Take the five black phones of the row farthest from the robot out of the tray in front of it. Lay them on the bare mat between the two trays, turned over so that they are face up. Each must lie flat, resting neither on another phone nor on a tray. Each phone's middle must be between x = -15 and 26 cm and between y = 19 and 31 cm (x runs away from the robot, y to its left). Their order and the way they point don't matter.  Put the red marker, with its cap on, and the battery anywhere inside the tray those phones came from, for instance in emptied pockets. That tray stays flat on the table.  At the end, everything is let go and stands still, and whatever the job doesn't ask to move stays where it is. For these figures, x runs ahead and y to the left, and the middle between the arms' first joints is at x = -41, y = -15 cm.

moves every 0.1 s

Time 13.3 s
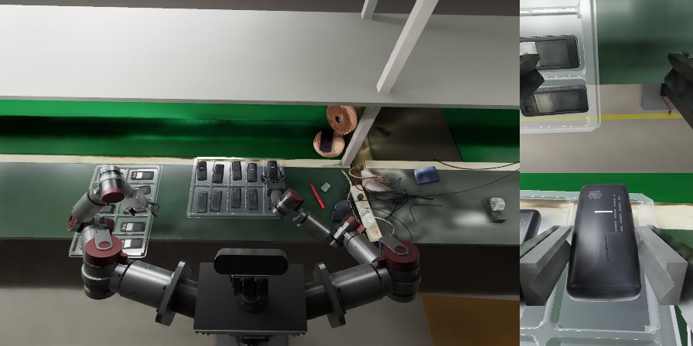C561 R521819432497557582600500503047e581783335 L383804366502600499600498498083e344757341

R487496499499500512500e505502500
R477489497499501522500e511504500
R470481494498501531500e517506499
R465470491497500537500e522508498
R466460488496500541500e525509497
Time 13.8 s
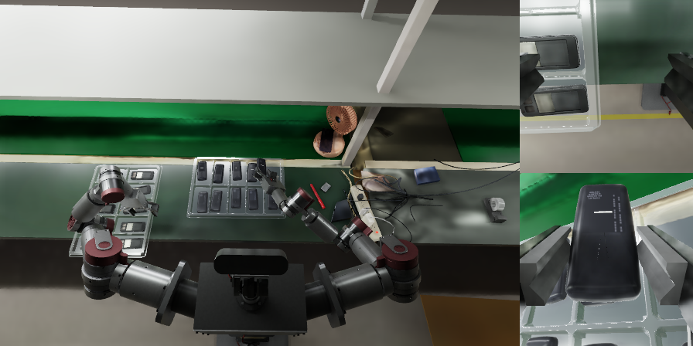C561 R505808429469550581586551501047e588786335 L383804366502600499600498498083e344757341

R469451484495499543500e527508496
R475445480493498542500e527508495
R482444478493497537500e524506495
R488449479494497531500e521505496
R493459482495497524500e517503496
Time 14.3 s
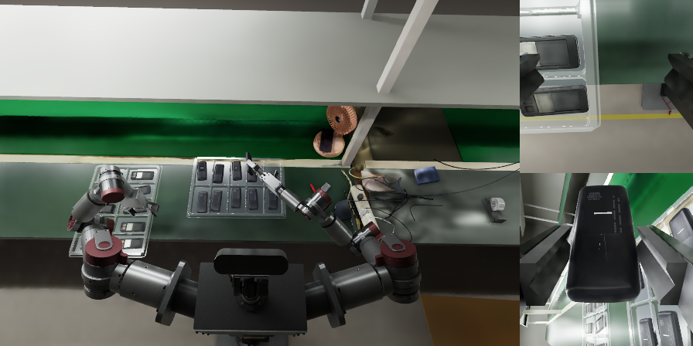C561 R493780418438527574534594494047e600789333 L383804366502600499600498498083e344757341

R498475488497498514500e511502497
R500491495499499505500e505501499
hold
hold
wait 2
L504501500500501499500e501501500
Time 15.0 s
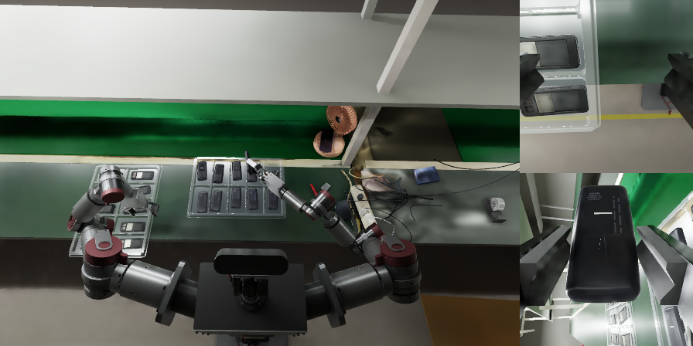C561 R493776416435522573526596493047e602790333 L384804366502600499600498498083e345758341

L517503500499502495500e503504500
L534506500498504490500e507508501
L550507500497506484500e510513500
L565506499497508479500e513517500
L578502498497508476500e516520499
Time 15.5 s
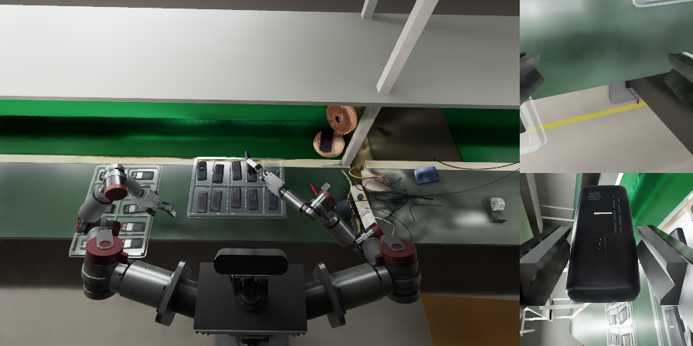C561 R493776416435522573526596493047e602790333 L404806367523597495597476489083e348762341

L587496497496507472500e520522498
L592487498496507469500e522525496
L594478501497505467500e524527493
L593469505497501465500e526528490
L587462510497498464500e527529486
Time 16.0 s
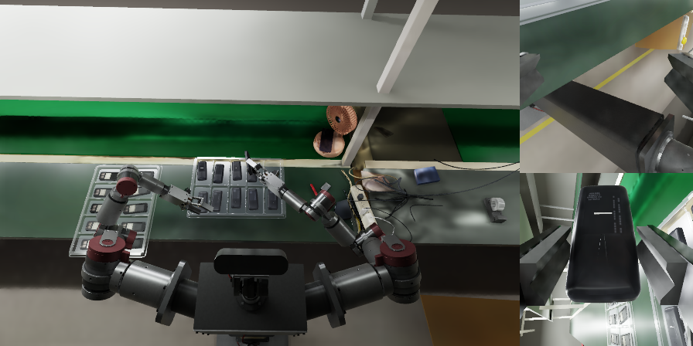C561 R493776416435522573526596493047e602790333 L451797368572569487567427483083e359775339

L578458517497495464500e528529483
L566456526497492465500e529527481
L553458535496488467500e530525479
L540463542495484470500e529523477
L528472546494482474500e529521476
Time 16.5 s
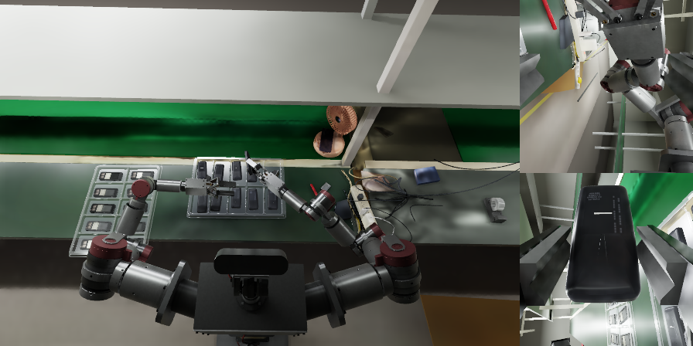C561 R493776416435522573526596493047e602790333 L483775385599514502514401492083e374788329

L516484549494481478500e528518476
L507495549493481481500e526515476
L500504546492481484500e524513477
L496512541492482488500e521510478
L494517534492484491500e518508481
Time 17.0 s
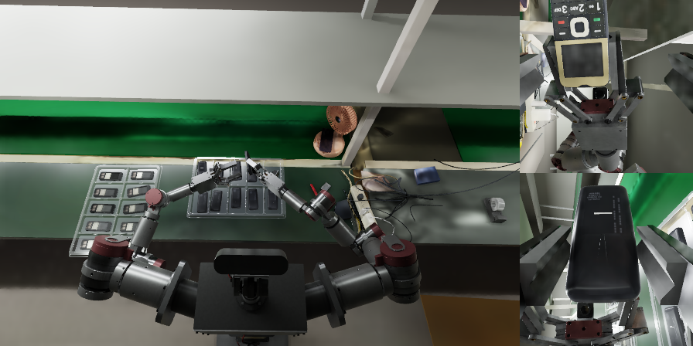C561 R493776416435522573526596493047e602790333 L485773412591484539481402503083e387796317

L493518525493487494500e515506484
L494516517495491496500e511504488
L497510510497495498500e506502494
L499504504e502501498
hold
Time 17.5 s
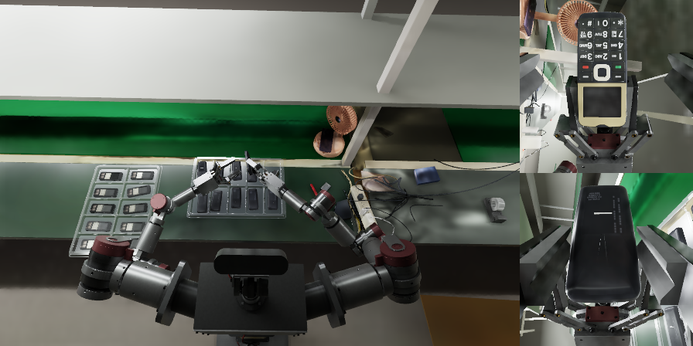C561 R493776416435522573526596493047e602790333 L483778418584482550476403506083e391797312

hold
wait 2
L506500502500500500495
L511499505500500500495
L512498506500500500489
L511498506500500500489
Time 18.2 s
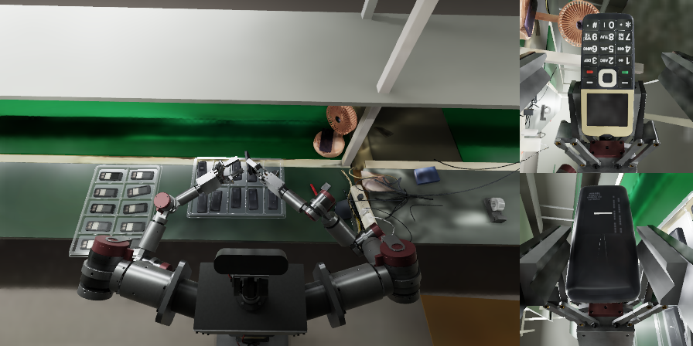C561 R493776416435522573526596493047e602790333 L487779420584483551476403507074e393797314

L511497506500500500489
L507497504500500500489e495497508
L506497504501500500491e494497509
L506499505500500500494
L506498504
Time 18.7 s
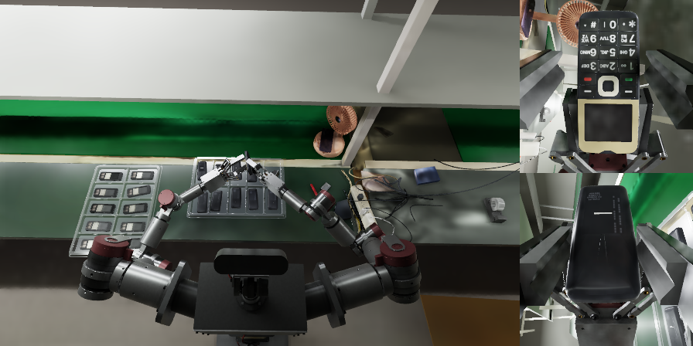C561 R493776416435522573526596493047e602790333 L491778422584483551476403507059e393795318

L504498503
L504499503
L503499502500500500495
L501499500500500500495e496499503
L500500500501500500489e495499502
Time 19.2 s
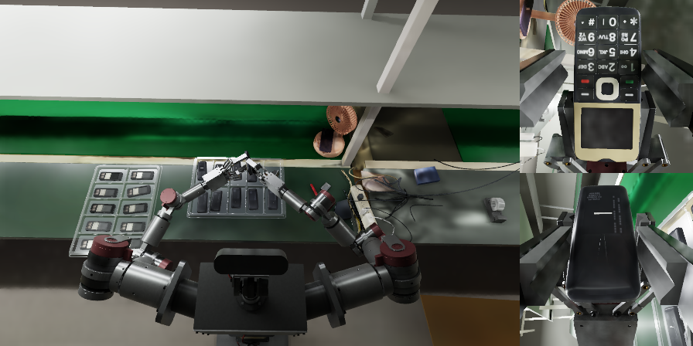C561 R493776416435522573526596493047e602790333 L493777423584482551476403507055e394795319

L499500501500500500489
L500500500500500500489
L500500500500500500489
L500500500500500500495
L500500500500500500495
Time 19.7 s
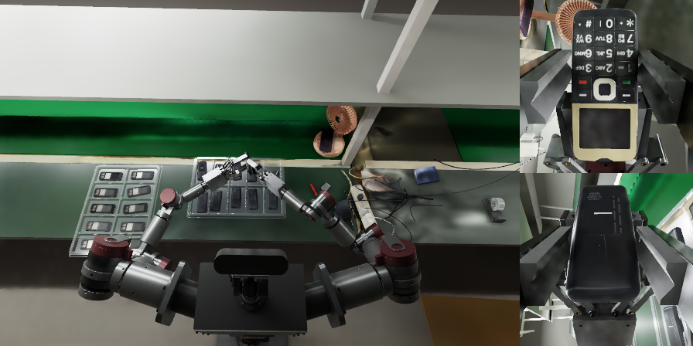C561 R493777416435523573526596492047e602790332 L492778423584482551476403507047e393795319

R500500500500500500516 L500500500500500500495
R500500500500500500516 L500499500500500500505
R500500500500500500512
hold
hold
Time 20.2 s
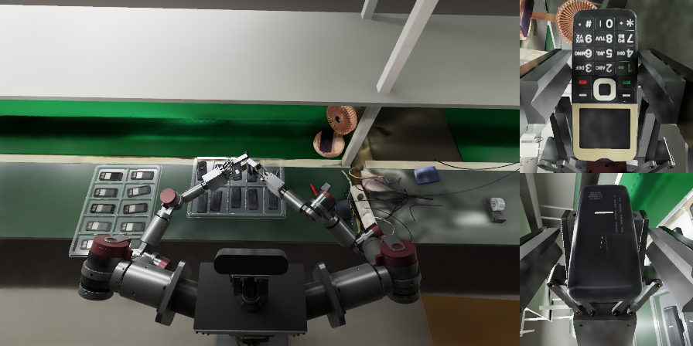C561 R493777416435523573526596493061e602790332 L492778423584483551476403507047e393795319

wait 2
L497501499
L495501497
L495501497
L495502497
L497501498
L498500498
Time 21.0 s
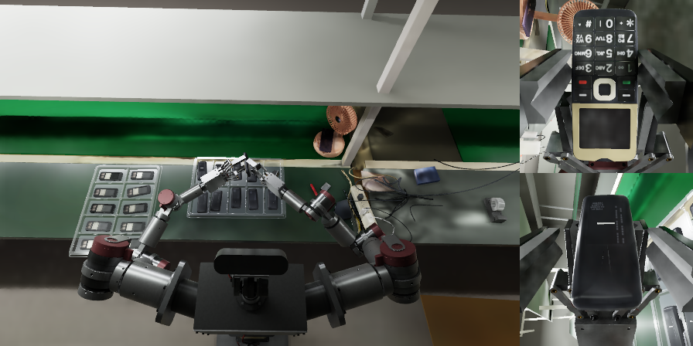C561 R493777416435523573526596493061e602790332 L491778422585483550476403507047e391795318

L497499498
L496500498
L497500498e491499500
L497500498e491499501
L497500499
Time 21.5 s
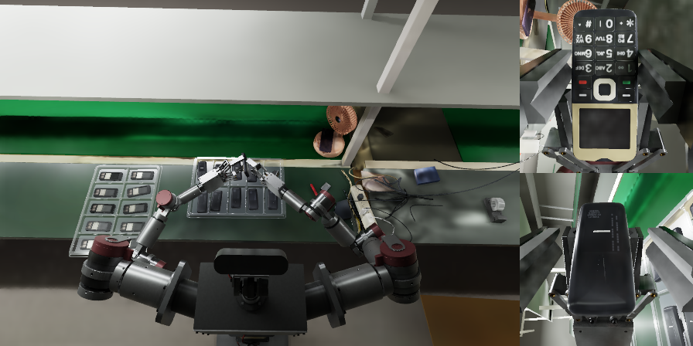C561 R493777416435523573526596493061e602790332 L489778421584483551476403507047e388795318

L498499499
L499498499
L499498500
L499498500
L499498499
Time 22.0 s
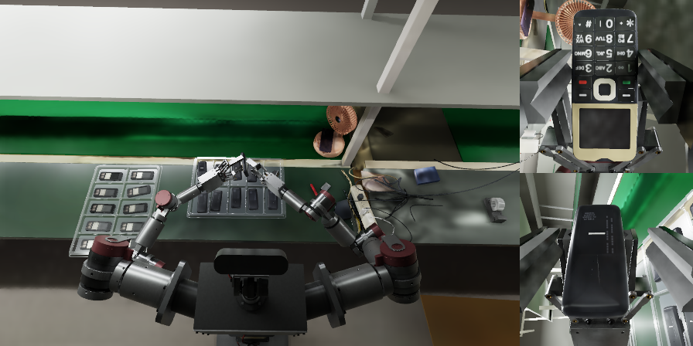C561 R493777416435523573526596493061e602790332 L488777421584483551476403507047e387795318

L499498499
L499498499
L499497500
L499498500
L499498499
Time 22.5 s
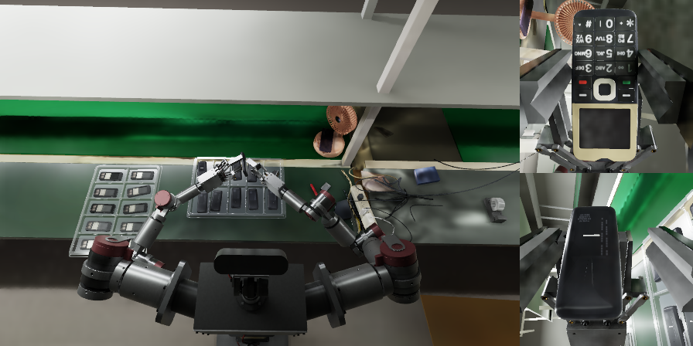C561 R493777416435523573526596493061e602790332 L488776421584483551476403507047e386795318

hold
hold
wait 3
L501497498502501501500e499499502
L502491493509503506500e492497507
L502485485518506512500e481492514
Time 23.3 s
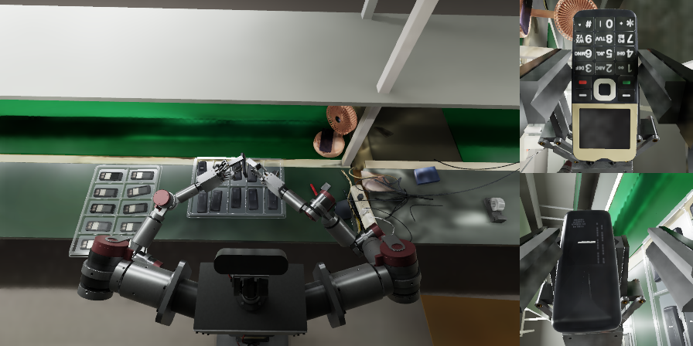C561 R493777416435523573526596493061e602790332 L488775419586483548479402503047e385795318

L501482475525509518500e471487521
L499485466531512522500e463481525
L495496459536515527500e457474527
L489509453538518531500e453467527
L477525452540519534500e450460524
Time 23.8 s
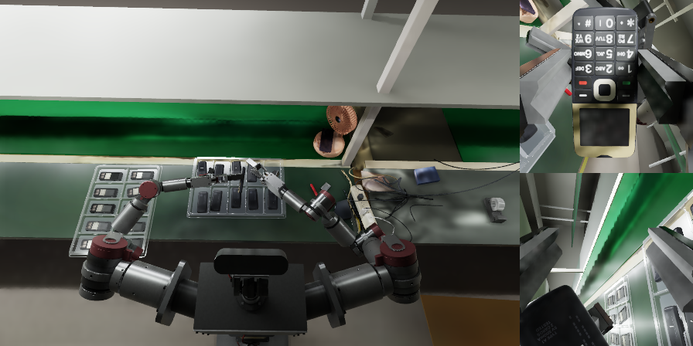C561 R493776416435523573525596493061e602790332 L486772396598508516516422440047e363781331

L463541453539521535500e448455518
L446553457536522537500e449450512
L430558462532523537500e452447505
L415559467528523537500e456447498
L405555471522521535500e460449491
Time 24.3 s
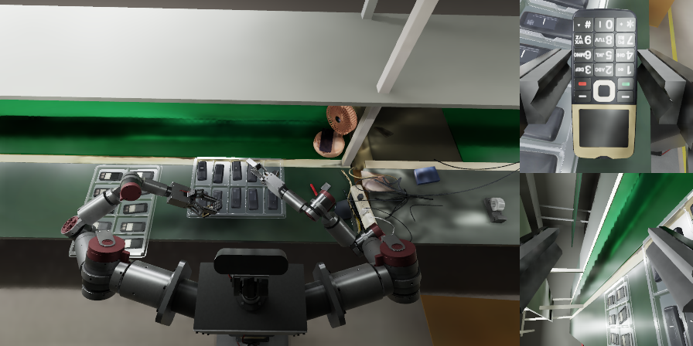C561 R493776416435523573525596493061e602790332 L453800374576565497510484402047e340757335

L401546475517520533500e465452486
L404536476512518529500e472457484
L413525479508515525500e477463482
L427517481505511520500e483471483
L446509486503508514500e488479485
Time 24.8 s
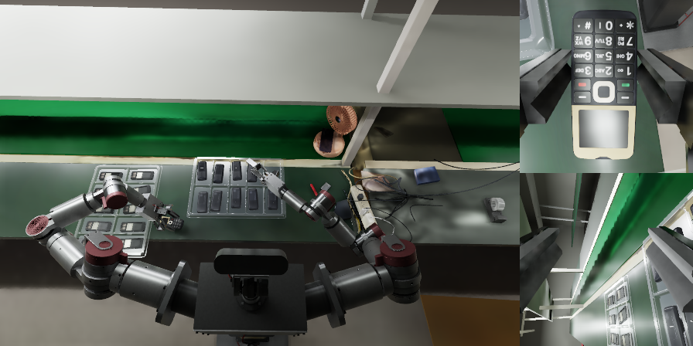C561 R493776416435523573525596493061e602790332 L410815362539592494483500402047e327738328

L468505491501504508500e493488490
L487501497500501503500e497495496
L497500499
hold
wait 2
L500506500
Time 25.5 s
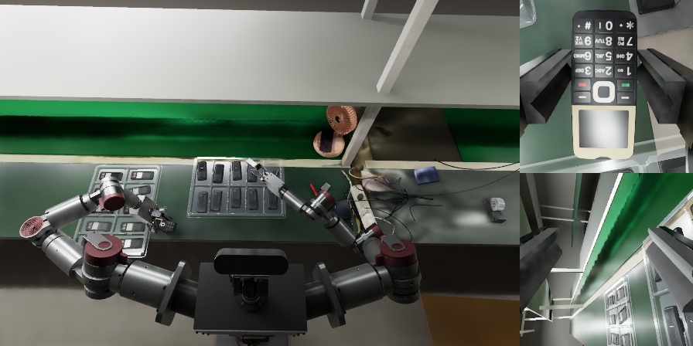C561 R493776416435523573525596493061e602790332 L405816360534594493480500402047e326735326

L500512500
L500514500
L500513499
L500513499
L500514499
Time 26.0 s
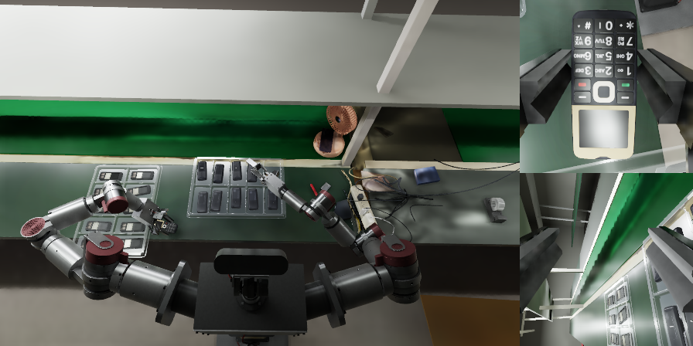C561 R493776416435523573525596493061e602790332 L405823360534594493480500402047e326736326

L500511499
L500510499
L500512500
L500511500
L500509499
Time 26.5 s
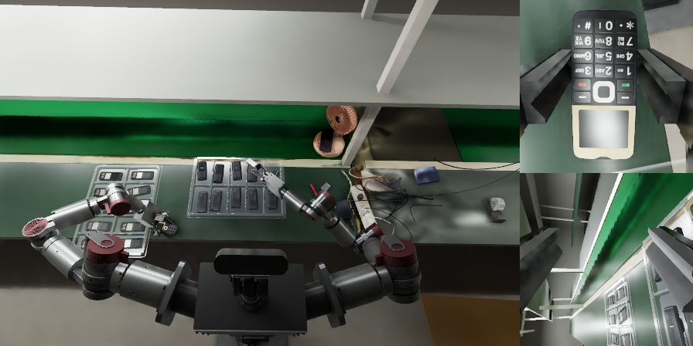C561 R493776416435523573525596493061e602790332 L405828360534594493480500402047e326738326

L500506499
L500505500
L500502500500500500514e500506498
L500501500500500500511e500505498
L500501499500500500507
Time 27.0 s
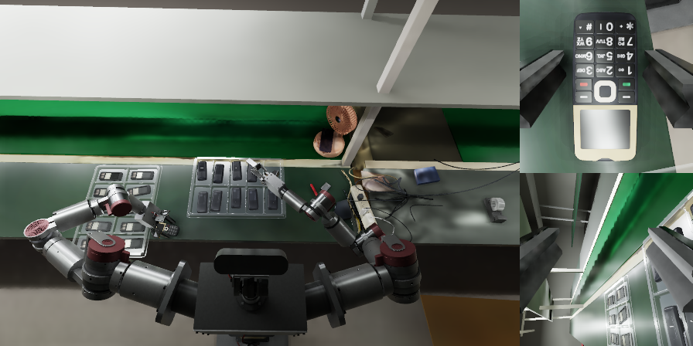C561 R493776416435523573525596493061e602790332 L405830360534594493480501402057e326739325

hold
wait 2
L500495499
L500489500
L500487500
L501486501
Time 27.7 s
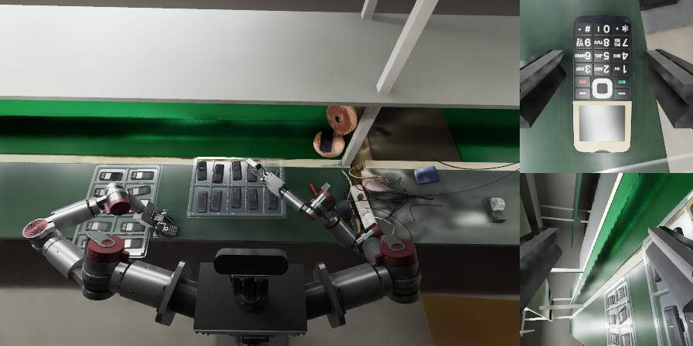C561 R493776416435523573525596493061e602790332 L405827360534594493480500402057e326739325

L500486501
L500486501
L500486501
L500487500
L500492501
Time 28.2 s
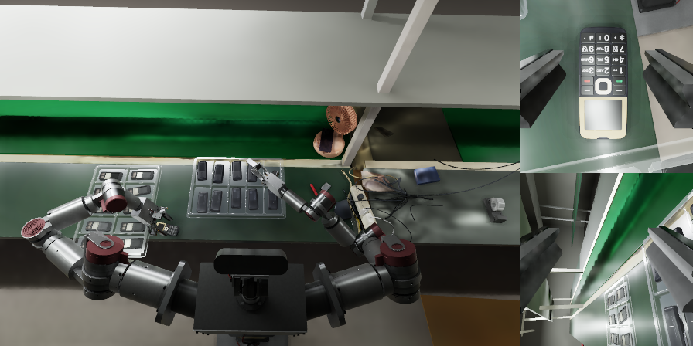C561 R493776416435523573525596493061e602790332 L405820360534594493480500402057e326737326

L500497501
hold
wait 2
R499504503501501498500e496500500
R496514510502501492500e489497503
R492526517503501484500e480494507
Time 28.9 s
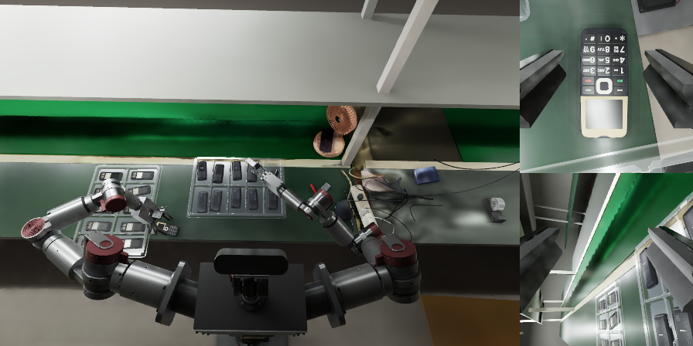C561 R493781420438526574534594495061e599789333 L405819360534594493480500402057e326737326

R490535522505501476500e471490510
R488541523507500470500e464487511
R489544520507498466500e461483510
R492542517507497463500e459480509
R497537514507496461500e459478507
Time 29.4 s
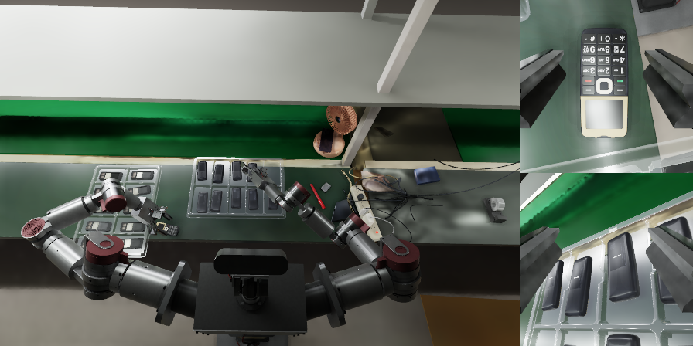C561 R490802430458547577578562505061e583782338 L405819360534594493480500402057e326737326

R502529510507495461500e461478504
R506520507507495465500e466480502
R508512505506495470500e473482500
R508506503504496476500e479486499
R504501501503498486500e487491499
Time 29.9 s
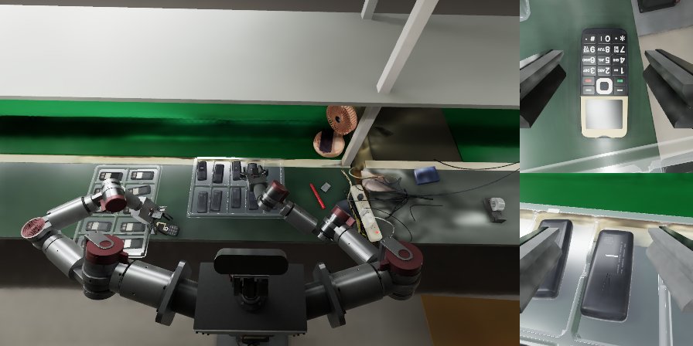C561 R495813435485557581599502516061e567772339 L405819360534594493480500402057e326737326

R500499500501499495500e495496499
hold
hold
hold
hold
R500510500e500503497
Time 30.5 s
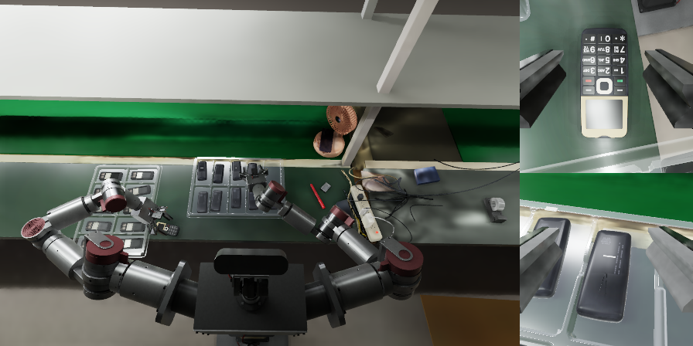C561 R495814435486557581599499517061e566772339 L405819360534594493480500402057e326737326

R500530500e500506493
R500536499e500507492
R500520499e500504496
R500505499
hold
